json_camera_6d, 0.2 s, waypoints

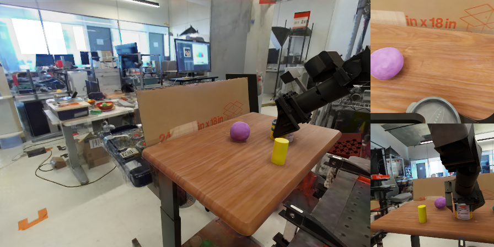R 301 25 567, -57 44 70, 66 -26 70, 74. Camera 240, -1 -94 -33
{"arm": {"position": [0.301, 0.025, 0.567], "rotation": [-0.490, -0.860, 0.143, 0.662, -0.261, 0.702], "gripper": 0.074}}

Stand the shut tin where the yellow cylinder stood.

{"arm": {"position": [0.301, 0.025, 0.567], "rotation": [-0.487, -0.861, 0.148, 0.673, -0.261, 0.692], "gripper": 0.033}}
